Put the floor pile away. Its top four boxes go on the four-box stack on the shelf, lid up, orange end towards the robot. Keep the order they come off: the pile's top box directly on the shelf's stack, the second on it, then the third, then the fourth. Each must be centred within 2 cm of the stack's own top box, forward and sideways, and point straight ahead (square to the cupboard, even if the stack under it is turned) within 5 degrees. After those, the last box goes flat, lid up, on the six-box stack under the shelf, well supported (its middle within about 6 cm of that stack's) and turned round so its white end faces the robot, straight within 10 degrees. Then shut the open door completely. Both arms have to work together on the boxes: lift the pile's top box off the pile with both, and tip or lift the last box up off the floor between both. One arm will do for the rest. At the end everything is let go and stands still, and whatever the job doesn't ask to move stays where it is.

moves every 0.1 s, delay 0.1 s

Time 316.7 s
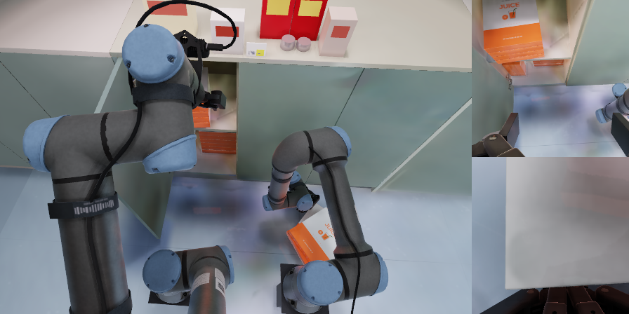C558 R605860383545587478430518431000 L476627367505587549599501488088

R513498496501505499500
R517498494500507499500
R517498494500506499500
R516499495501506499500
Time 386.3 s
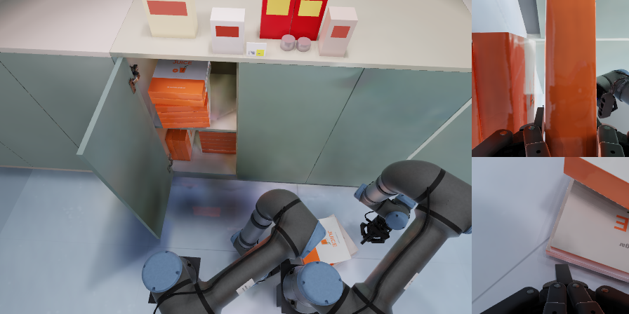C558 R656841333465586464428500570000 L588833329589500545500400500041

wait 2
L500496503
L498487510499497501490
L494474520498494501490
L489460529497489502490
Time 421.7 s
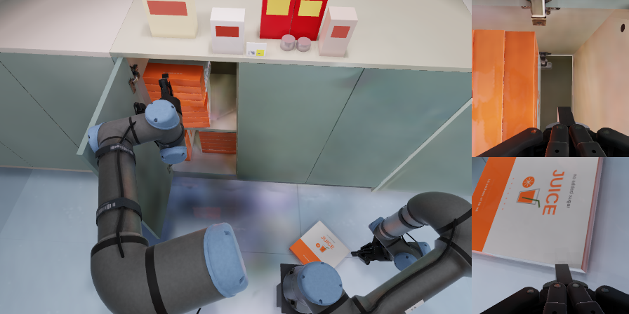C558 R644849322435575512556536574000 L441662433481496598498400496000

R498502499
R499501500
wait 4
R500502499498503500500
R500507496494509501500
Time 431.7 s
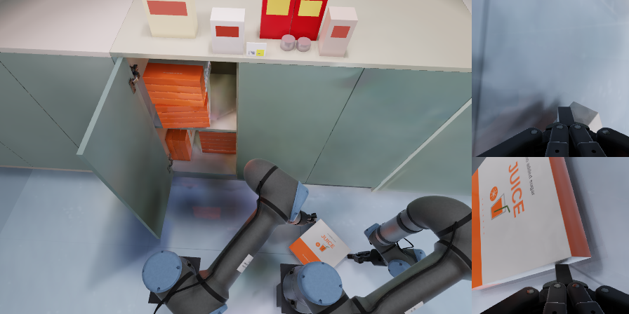C558 R640852320436575518575555537000 L605853365572569509568427509000

R492485504 L494484501
R491485504 L494484500
R491485504 L494484501
R493488504 L496486500
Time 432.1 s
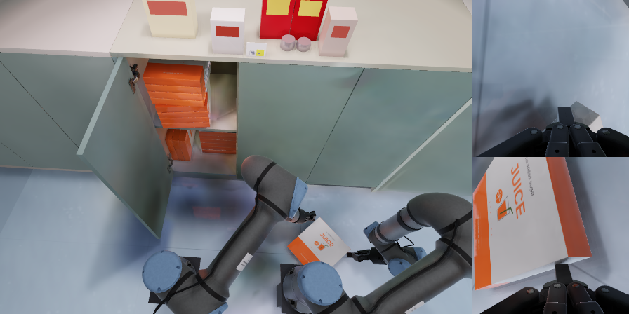C558 R637847321436575518575555537000 L603847366572569509568427509000

R492489504 L495487500
R491489504 L493488501
R488487505 L491486501
R489486505 L492486501
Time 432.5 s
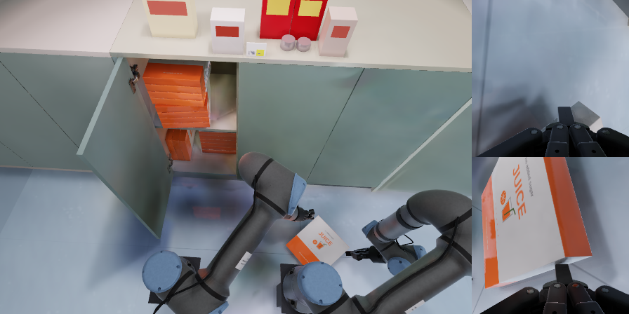C558 R634842322436575518575555537000 L600843367572569509568427509000

R490488504 L493487501
R490488504 L493487500
R489488505 L492487501
R489487505 L491485501
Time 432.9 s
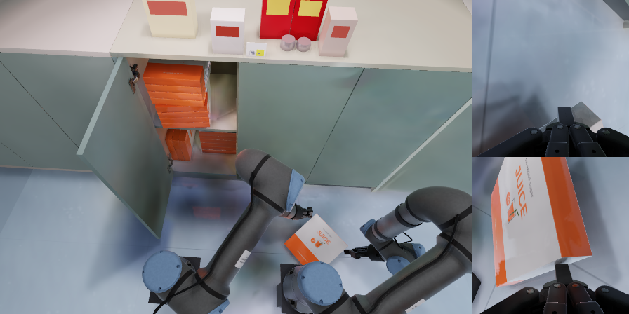C558 R631838323436575518575555537000 L597839368572569509568427509000

R489487505 L491485501
R490488504 L492487500
R489489505 L492488501
R488489505 L490489501
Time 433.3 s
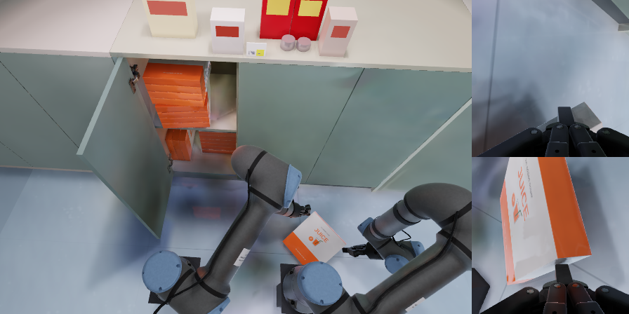C558 R628834324436575518575555537000 L594834369572568509568427508000

R487489505 L489488502
R487489505 L489488501
R487489505 L489488501
R490492505 L492491501
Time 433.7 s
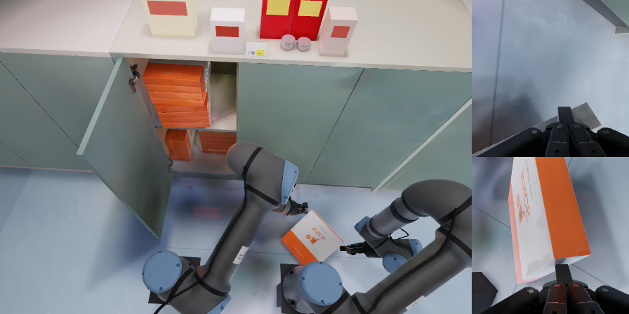C558 R624830325436575518575555537000 L590830370572568509568427508000

R490492505 L492491501
R489491505 L491490501
R486488505 L489488501
R487489505 L489488501
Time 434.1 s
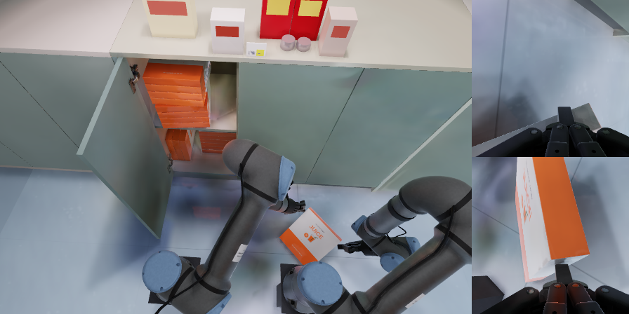C558 R620827326436575518575555537000 L586827372572568509568427508000

R487489505 L489488501
R491492505 L492491500
R490492505 L492492501
R488492505 L490492501
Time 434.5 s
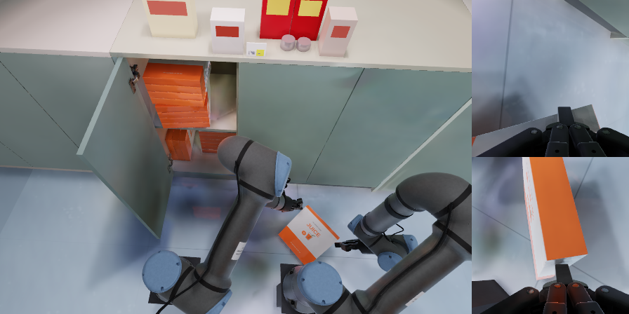C558 R616823328436575518575555537000 L582823373572568509568427508000

R485491505 L487490502
R486491506500501500500 L487490501500501500500
R487491506 L488491501
R486491506 L488491502
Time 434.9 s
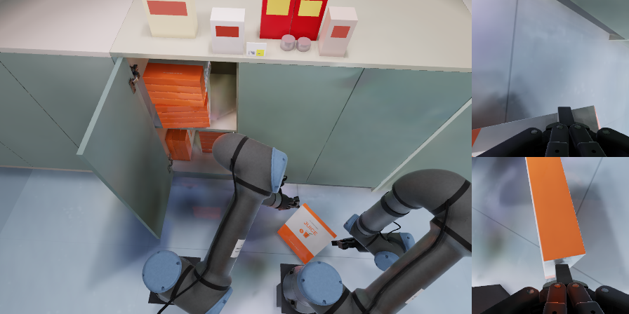C558 R612820329436575518575555536000 L578821374572569509568427508000

R486491505 L488491502
R485491505 L487490502
R486491505 L487490502
R486491506 L488490502
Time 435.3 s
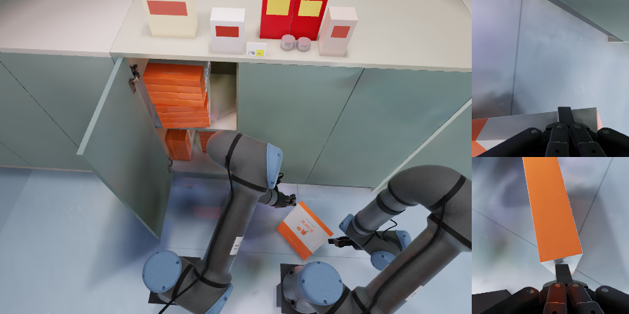C558 R607817330436575518575555536000 L573817376572569509568427508000

R490492505505500496500 L491491501504501495500
R492493504509500491500 L494492500508501490500
R494494504511500487500 L495493499510501486500
R493495503510500487500 L496493500510501486500
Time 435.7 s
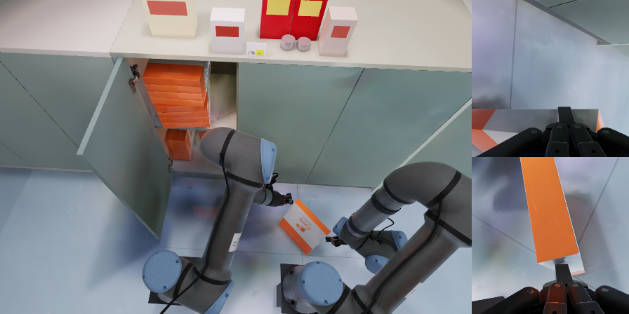C558 R604814332442578524579547539000 L570815377577562513562422503000

R493494503510500487500 L495493500510501486500
R493494502511500488500 L495494499510500487500
R495497502507499493500 L496496498506500492500
R497500501503499497500 L499499497502500497500
